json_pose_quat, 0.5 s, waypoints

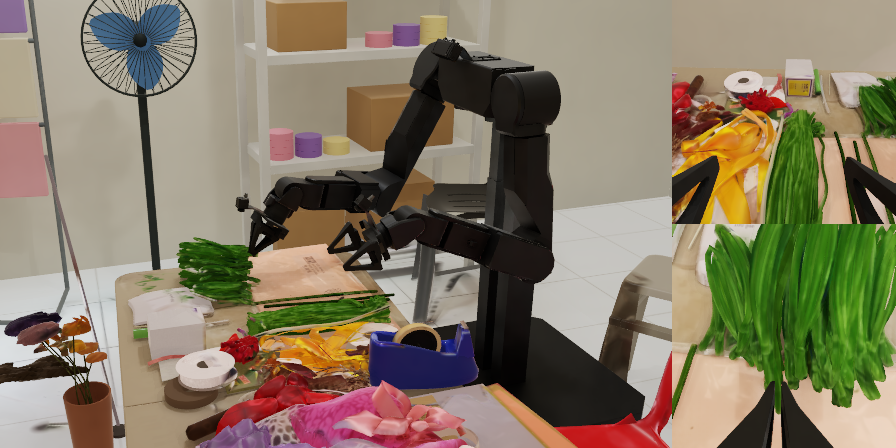R 561 -77 94, 57 4 -82, 6 -100 0, 5. L 446 225 176, 93 -1 -36, -1 -100 -1, 99. Camera 985 1688 821, -32 -88 -34, -94 34 0
{"right": {"position": [0.561, -0.077, 0.094], "rotation": [0.010, -0.953, -0.030, -0.300], "gripper": 0.005}, "left": {"position": [0.446, 0.225, 0.176], "rotation": [0.001, -0.824, 0.009, -0.566], "gripper": 0.099}}

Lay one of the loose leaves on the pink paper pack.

{"right": {"position": [0.425, -0.099, 0.078], "rotation": [0.010, -0.973, -0.061, -0.222], "gripper": 0.000}, "left": {"position": [0.445, 0.227, 0.174]}}
